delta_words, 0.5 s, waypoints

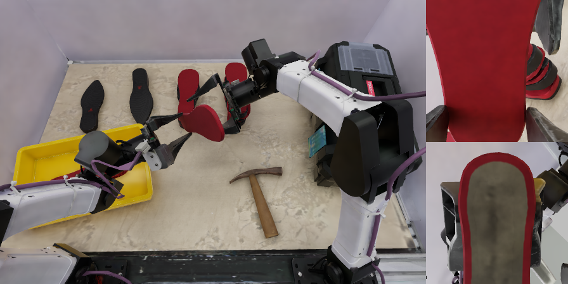R -28 470 334, -90 37 -23, 43 67 -61, 90. L -73 491 320, 88 -8 46, 39 66 -64, 49. Camera 694, 0 87 49, 100 0 0

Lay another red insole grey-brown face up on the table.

R left 9 up 18 near 13 tipaway 1 ccw 1 tipleft 1 open 1 L right 1 up 16 away 5 tipaway 2 ccw 1 tipright 2 close 40
